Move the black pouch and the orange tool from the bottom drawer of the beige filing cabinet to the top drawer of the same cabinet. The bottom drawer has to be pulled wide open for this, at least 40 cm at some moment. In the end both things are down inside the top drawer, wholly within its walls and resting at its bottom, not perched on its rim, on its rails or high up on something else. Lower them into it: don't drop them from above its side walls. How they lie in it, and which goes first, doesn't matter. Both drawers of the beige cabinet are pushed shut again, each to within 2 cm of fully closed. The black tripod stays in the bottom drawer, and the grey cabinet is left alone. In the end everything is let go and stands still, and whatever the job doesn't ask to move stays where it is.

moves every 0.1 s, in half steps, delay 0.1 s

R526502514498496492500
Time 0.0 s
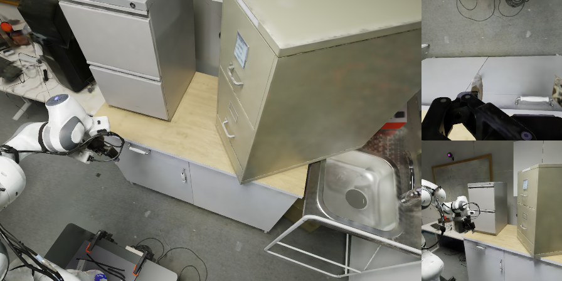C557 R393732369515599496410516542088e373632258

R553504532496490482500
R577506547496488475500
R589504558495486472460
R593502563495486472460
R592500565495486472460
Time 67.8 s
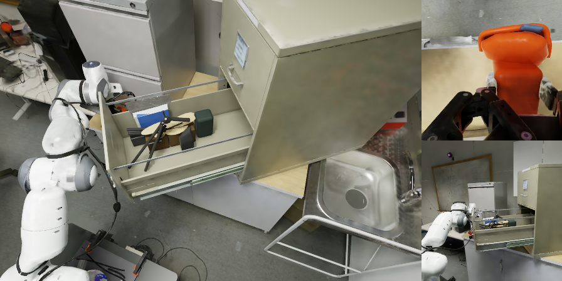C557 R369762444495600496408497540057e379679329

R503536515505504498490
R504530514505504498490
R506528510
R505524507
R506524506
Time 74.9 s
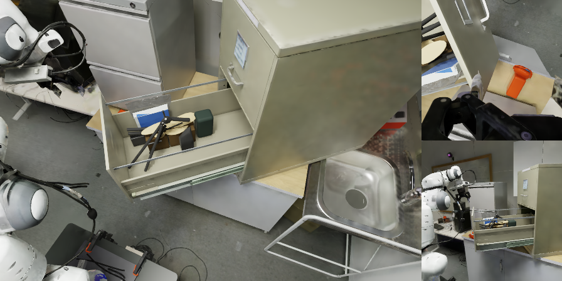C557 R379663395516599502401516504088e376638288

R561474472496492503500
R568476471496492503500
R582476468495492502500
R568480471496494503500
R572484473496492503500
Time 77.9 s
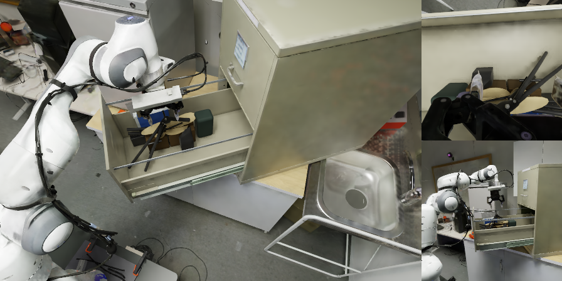C557 R461674374509599491403507475088e397640286

R587546504513494509500
R575538505511496509500
R571548507512498507500
R565558511512498507500
R561568513512498507500
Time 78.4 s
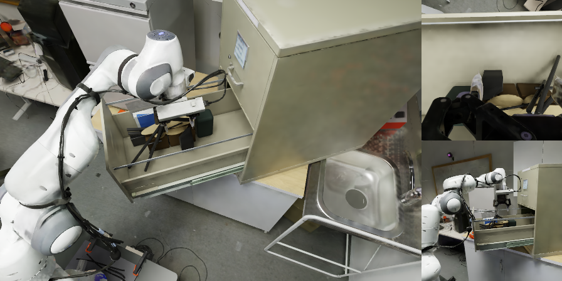C557 R473683374503600495404502472088e402642288

R551560507509498505500
R535560503508500502500
R520556502506502501500
R510550499507502499500
R505546496507502499500
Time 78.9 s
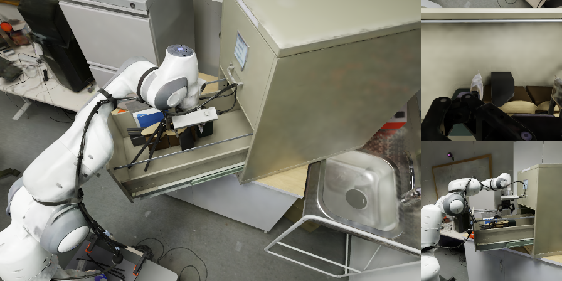C557 R479693376500600497404499471088e404644289

R504540493505502498500
R501532489505502498500
R500526488505502498500
R500522488505502498500
R498520487505502498500
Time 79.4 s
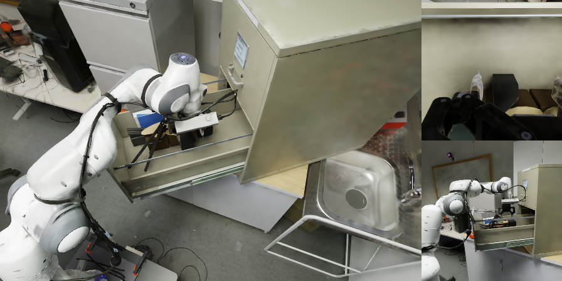C557 R480699376500600496404499471088e404644289

R498522487505502498500
R500518488508502498500
R500512488508502498500
R498506487505502498500
R498504487505502498500
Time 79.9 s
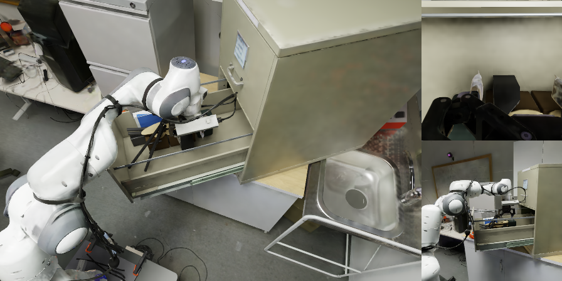C557 R480702376500600497404499471088e404643288

R498502487505502498500
R498504487505502498500
R496506486
R496512486
R495518488
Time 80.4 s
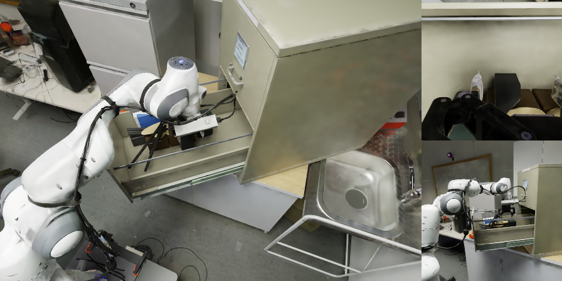C557 R480700375502600500404502471088e403642286

R497518494
R498514499
R501506503
R503500504
R503496504
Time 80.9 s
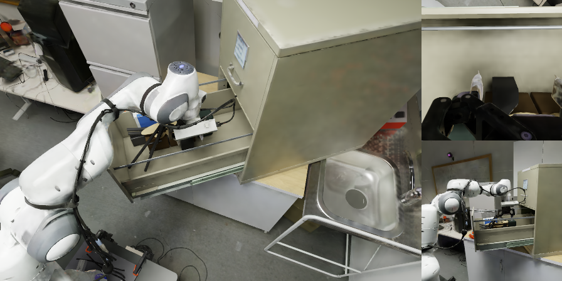C557 R479703374501600499404500472088e402641285

R503496504
R503496504
R503496504
R503496504
R503496504
R503498504
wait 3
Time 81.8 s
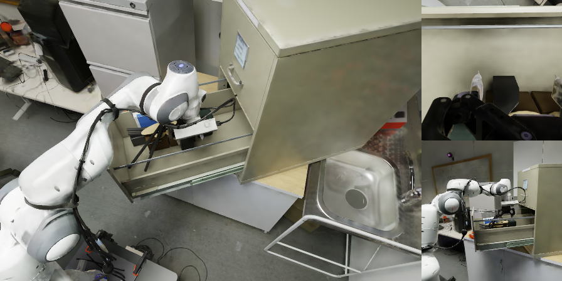C557 R479702375501600500404501472088e402641285

hold
R497528514497498501500
R493554528497496501500
R492560532498494499500
R490574538496494498500
R489582537495496497500
R491562525496496495500
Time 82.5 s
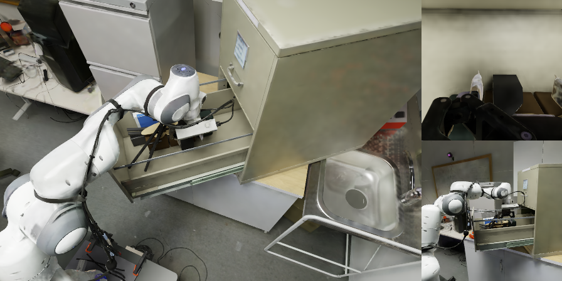C557 R478712380500600498405499469088e404644289

R491564520496498495500
R493566517495500493500
R493566512495502493500
R493566512497502494500
R493558508498500495500
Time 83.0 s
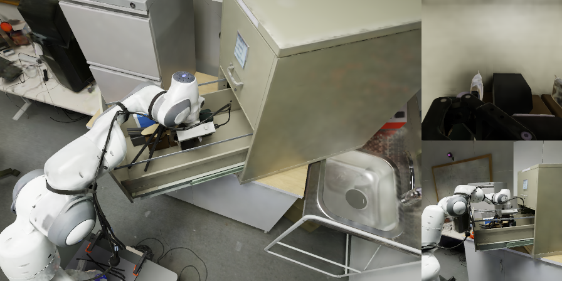C557 R477725385499600496405498468088e405646293

R495550504
R495544502503500495500
R494542503503502495500
R491530500
R491518495
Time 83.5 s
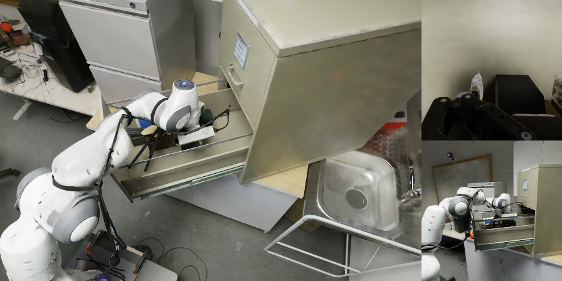C557 R477733388500600497405499468088e406648294

R491508495
R494504494
R491506500505500498500
R488508505512500500500
R486508508516500504500
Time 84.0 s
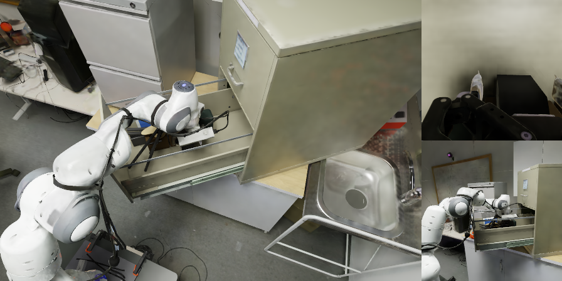C557 R477734389501600499405500468088e406648294

R483506506519500506500
R484502505519498506500
R483500502519498506500
R481496501521498507500
R481496501521496507500
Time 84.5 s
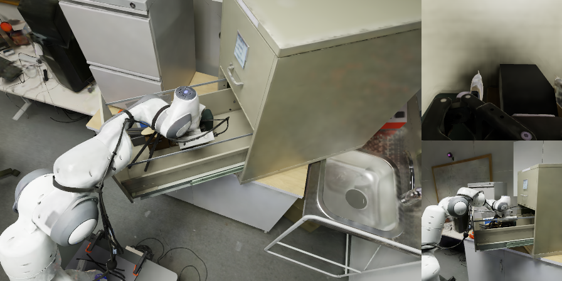C557 R476736393497599511405500470088e406646292

R482494499521496507500
R483492498520496504500
R483490498520496504500
R482490499520498504500
R482490499519498506500
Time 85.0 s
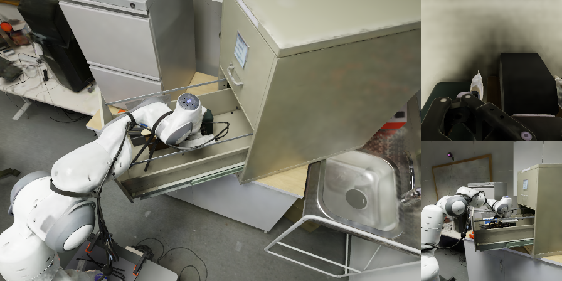C557 R475735396493597524404500470088e406645290

R482490499519498506500
R485492494514496503500
R488494489509496500500
R487496486505496498500
R487496486
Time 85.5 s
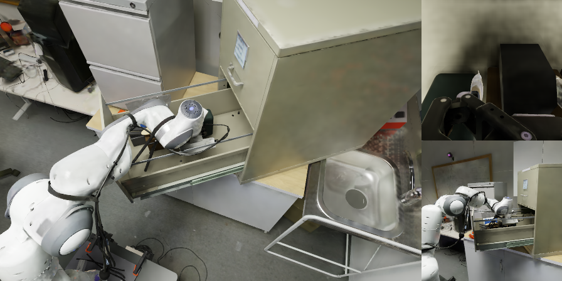C557 R474734398490595531404500471088e405644287

R487498486503496499460
R489498487503496499460
R491498488503498499460
R494498490501498498460
R497498494500500500460
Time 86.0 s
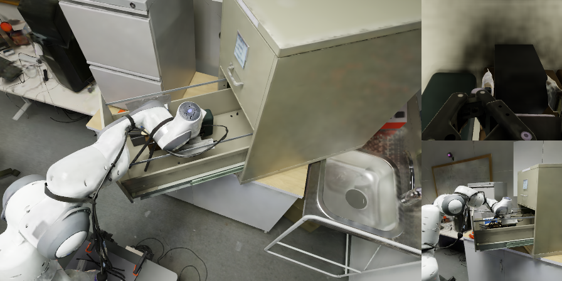C557 R473734396490594532405501469056e404642286

R499500497500500500460
R500502500500500500460
R501502503500500500460
R501502503500500500460
hold
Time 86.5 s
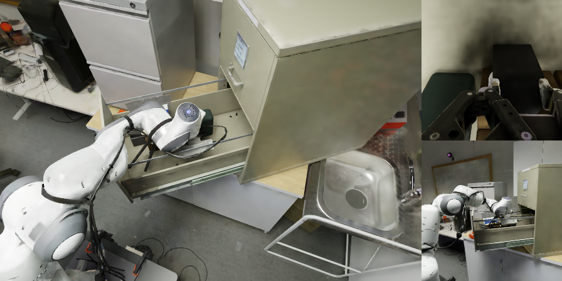C557 R473733396490594532405501469050e404642285

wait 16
R504498497492500498490
R505494491486498497490
R507492488479498493490
R508490482473500492490
R510490478470502493490
R511490476470502493490
R514490475468502492490
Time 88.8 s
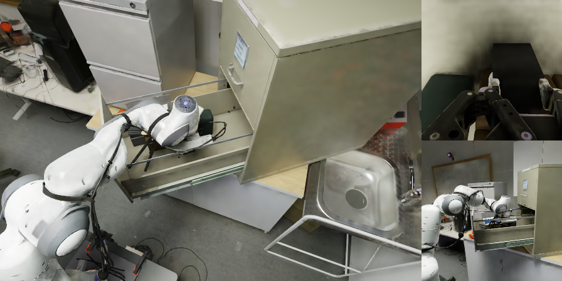C557 R473733395494597522406501467050e404643287

R515490472468504492490
R517488468466504491490
R521486466467504489490
R523482462467506489490
R526480462469506490490
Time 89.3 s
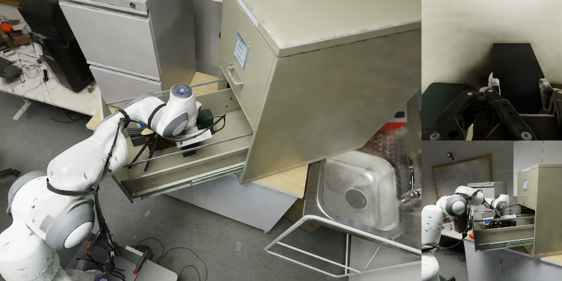C557 R473732392498600507406501466050e405645291

R526470462475506491490
R527460464482506492490
R526450466485506494490
R524442470488506493490
R521428466491506495490
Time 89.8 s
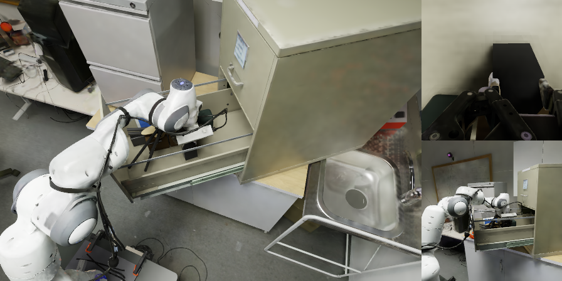C557 R476729388500600499406500466050e405646293

R521416461495506497490
R520402452497506496490
R518392443501504498490
R513378439506502494490
R509368439509502491490
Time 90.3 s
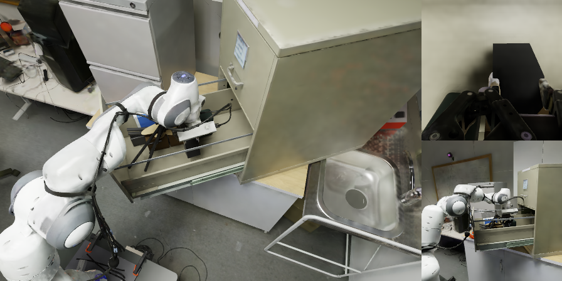C557 R480717384502600501405502468050e404644289

R503364440511502488490
R497366439512502486490
R493406446506502489490
R492444452501502494490
R494476460
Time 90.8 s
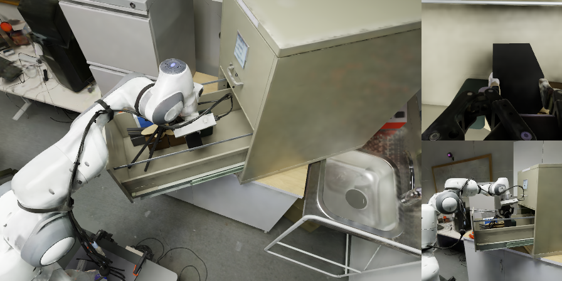C557 R481697380509599510406512469050e400639282

R498492467
R500494470
R504488472
R503484474
R500484479
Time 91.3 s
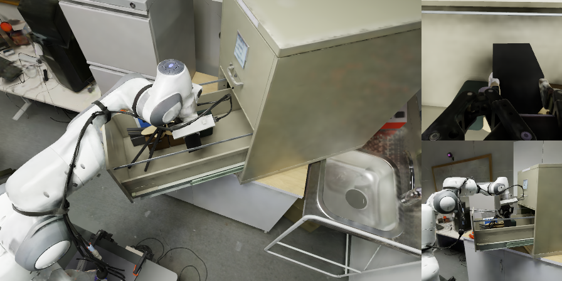C557 R481697377509599509406512469050e399638280

R494490485
R495496493
R496502498
R498504504
R500504504
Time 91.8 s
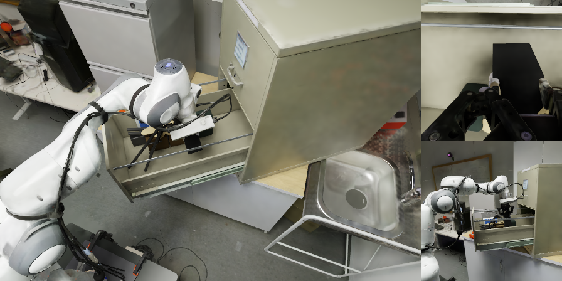C557 R480695375510599508406512469050e397638278

R500502504
R503500504
R503500504
R503500504
R503500504
R503500504
R503500504
R476460498505504503490
R449420493510506503490
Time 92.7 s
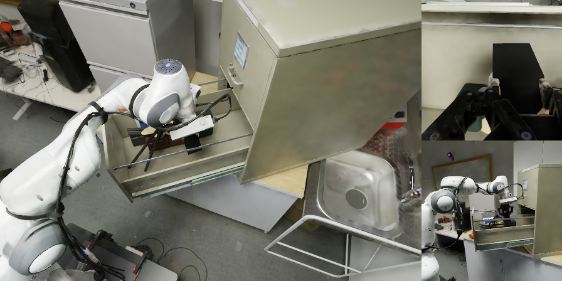C557 R480695375510599508406512469050e396637277

R420384488513510505490
R399362485517512507490
R388356484518514510490
R384362486518514510490
R386372492517514511490
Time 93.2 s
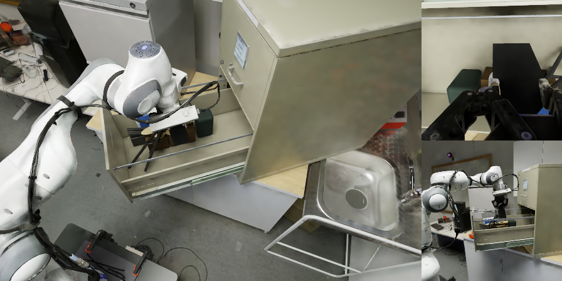C557 R465673372509599514404512475050e391634271

R386378496517512511490
R383384502516512513490
R381386505516510513490
R375390511514510512490
R370394515511510513490
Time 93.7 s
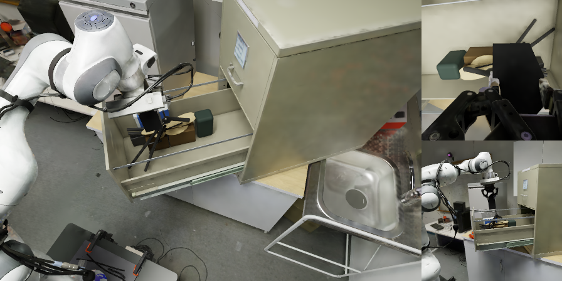C557 R445651370505597522402509482050e385632266

R379412520509508512490
R392428525508506511490
R403442527508504511490
R428460522506504510490
R427468528504502509490
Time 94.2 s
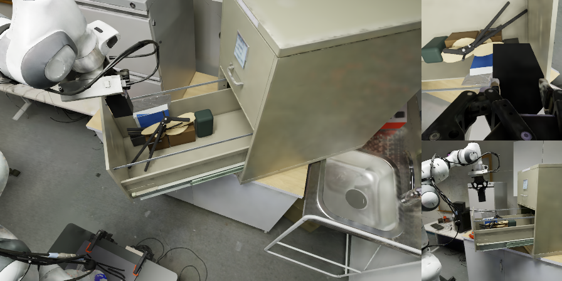C557 R425637372501596526401505485050e383632266

R420474533503502511490
R407474540503500511490
R422478537501500510490
R422488542501500510490
R420498545499498511490
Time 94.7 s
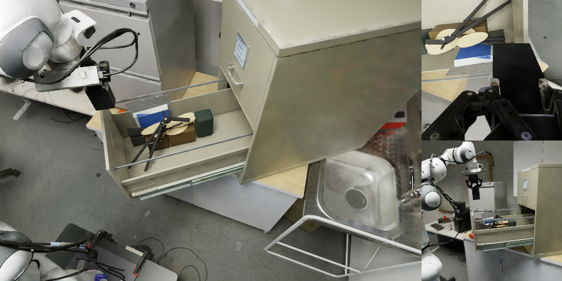C557 R412634376498596527401503485050e382633268

R412506552499496511490
R426504544499498511490
R428514547499496511490
R430522548497496510490
R424532554497494510490
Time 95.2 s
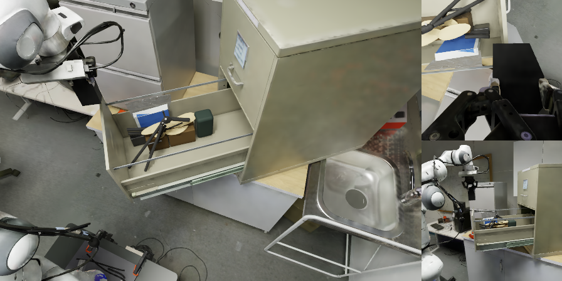C557 R400637383495597524402499482050e382633272

R436524549498496508490
R436528554498496508490
R437532557501496507490
R431538563501496507490
R442530555502498505490
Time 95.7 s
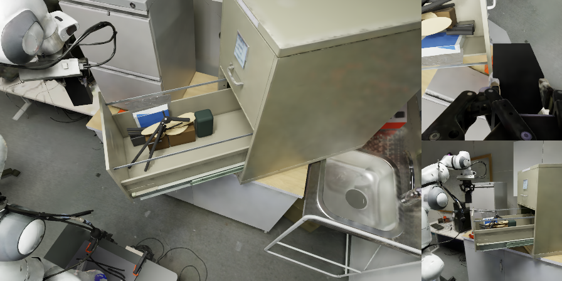C557 R388645390490598519403495478050e382635277

R442538555499498506490
R442542555
R438550559500498504490
R449540552
R450546550500500504490
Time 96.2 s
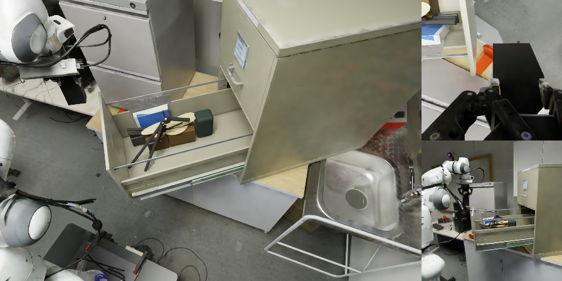C557 R378653398487598516404491475050e381636283

R449550552
R445556554500500504490
R454546546
R454550546
R453554547501504503490
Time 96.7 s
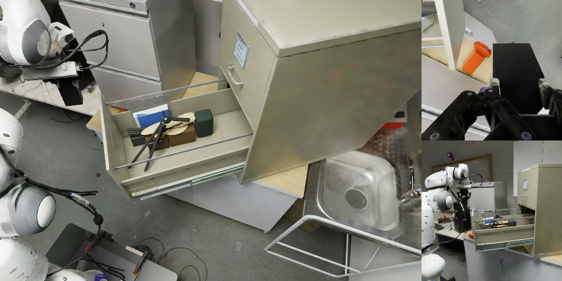C557 R369663405485598513404489473050e381638287

R449562552
R456552542
R458558543502506501490
R460562544502506501490
R458568548502508501490
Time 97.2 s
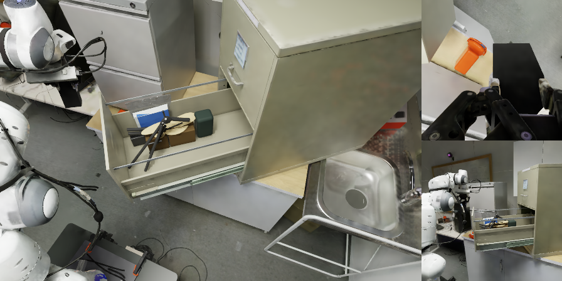C557 R362674412484598512404488474050e380640292

R464556540502506501490
R467562539502508501490
R469566540502510501490
R468574542502512501490
R472562535502510501490
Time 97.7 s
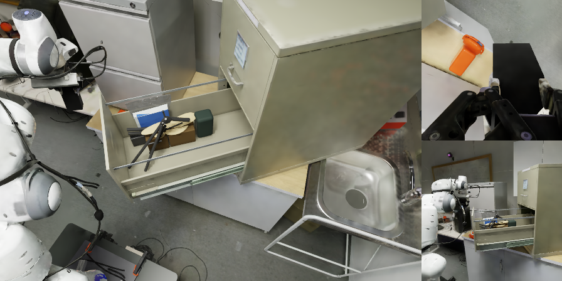C557 R356687419485598511403487477050e379642296

R473564536504510500490
R474568538504512500490
R473574540504512500490
R475562532504510500490
R475564537504510500490
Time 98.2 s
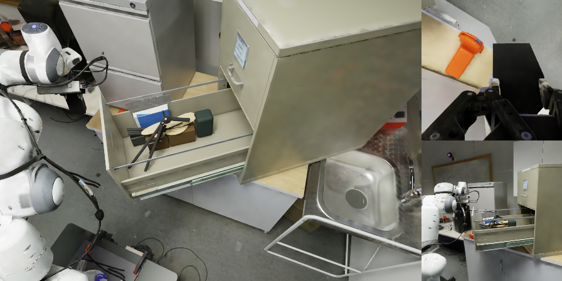C557 R352700425486598512402488482050e379645300

R475566541505512498490
R474572547505512498490
R476560539505510498490
R479562543507510499490
R480564548510510499490
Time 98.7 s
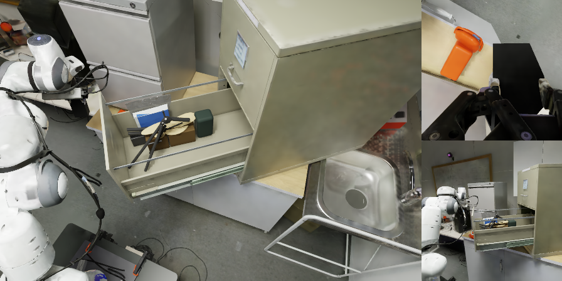C557 R348713431488598514402490486050e378648304

R480570553510510499490
R483556543508508498490
R485558549510508499490
R484558558511508497490
R485562565514508496490
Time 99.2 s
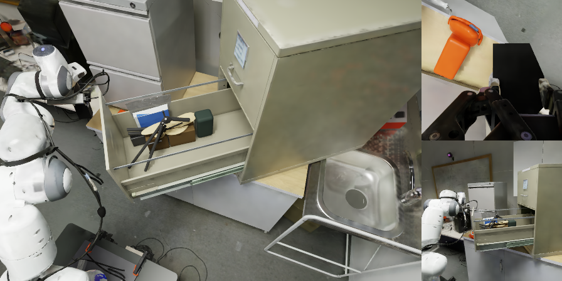C557 R346726439491598519401493488050e376653310

R485550556511506497490
R484550562513506498490
R487552568515504497490
R487556577516504495490
R489546565513504498490
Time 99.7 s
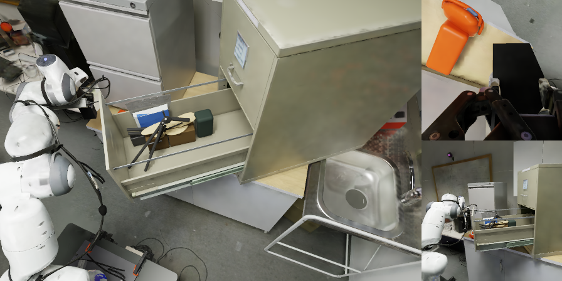C557 R344738448495597525401498488050e374659316

R487554561513506498490
R489558562513506498490
R489568565514506499490
R491554554512504500490
R493558542509504500490
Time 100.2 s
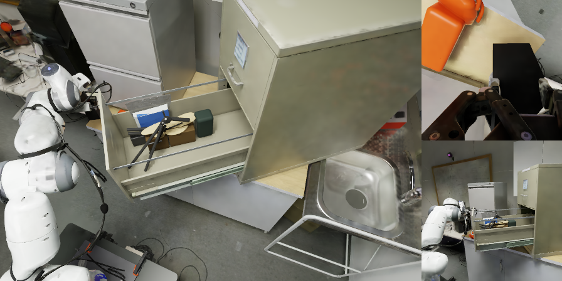C557 R342751456498596530401502488050e372666321

R496554532508504502490
R497550526507506504490
R499540522505506503490
R499534518505506503490
R498526515505504503490
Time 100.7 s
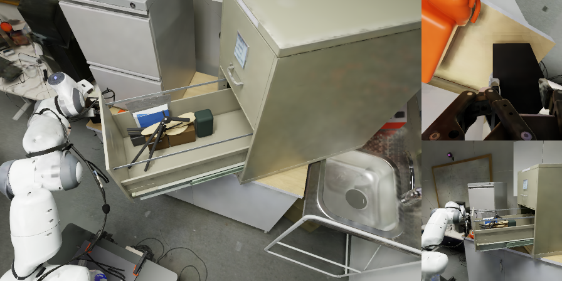C557 R341762458499595530401502489050e371671325

R498520515505504503490
R499516513505504503490
R500514512505504503490
R500514512505504503490
R499514511505504503490
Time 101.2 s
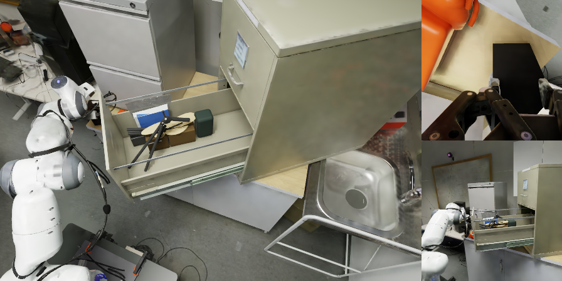C557 R341766458498595531401502488050e371673326

R500514509504506502490
R500510509504506502490
R501506507504506502490
R501506507504504502490
R501506507504504502490
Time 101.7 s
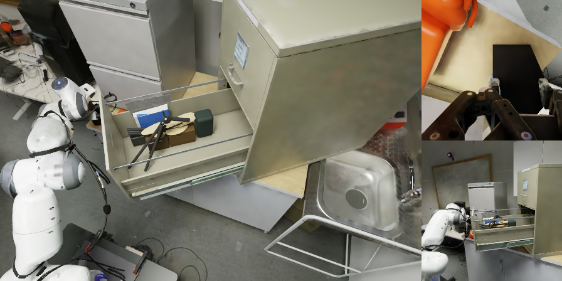C557 R341767459498595531401502489050e371674326

R501506507504504502490
R501506507504504502490
R501506507
R501506503
R502506501
R501506498
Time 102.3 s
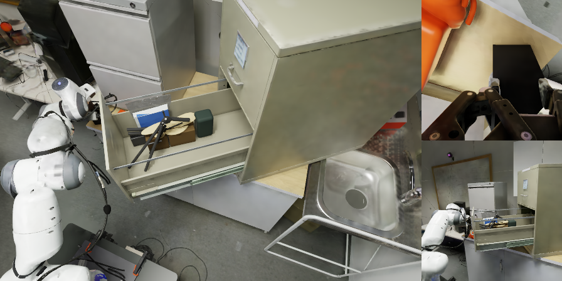C557 R341767460498595533400501490050e371674326

R501506498
R501506498
R501506498
R501506498
R501506498
R501506498
R501506498
R501506498500500500526
R501506498500500500526
R501506498500500500526
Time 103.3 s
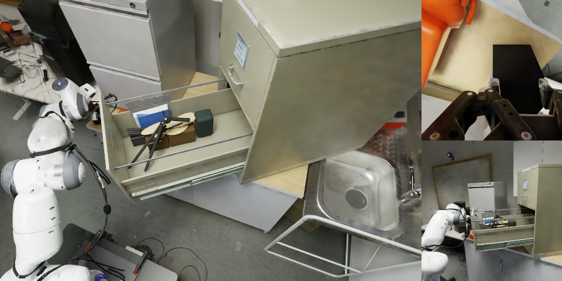C557 R341768460498594533400501491058e371674326

R499500497500500500518
R497486501500500500509
R497480501
R497478501
R498480499
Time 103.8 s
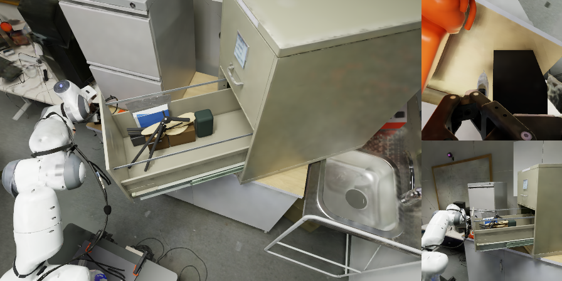C557 R341769460498594533400501491076e371675327

R499486497
R500494496
R501500494
R501504494
R502462480
